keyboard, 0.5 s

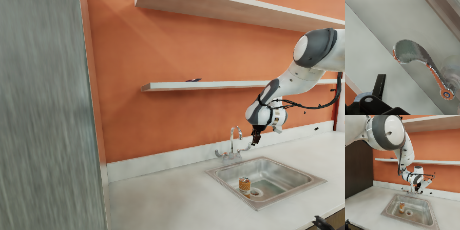R 493 335 1022, -5 86 51, -36 46 -81, 87. Camera 590, -1 15 99, 100 4 0

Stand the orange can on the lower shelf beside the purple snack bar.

> a52 f39 s106 k2 e28 j15
